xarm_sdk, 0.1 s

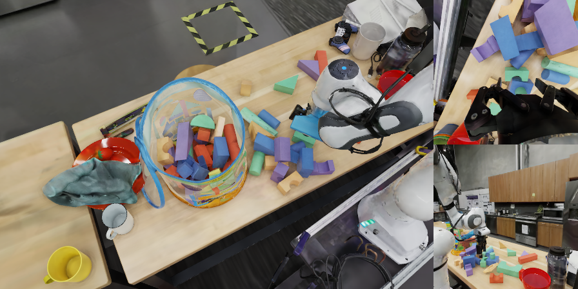R 332 30 75, 3 -4 -100, 90 44 1, 88. Camera 83 585 1030, 36 -26 -89, -59 -81 0
arm.set_servo_cartesian([332.1, 29.5, 75.4, 179.4, 2.6, 116.0])
arm.set_gripper_position(850)

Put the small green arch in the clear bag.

arm.set_servo_cartesian([336.7, 31.2, 64.7, 180.3, 3.1, 116.2])
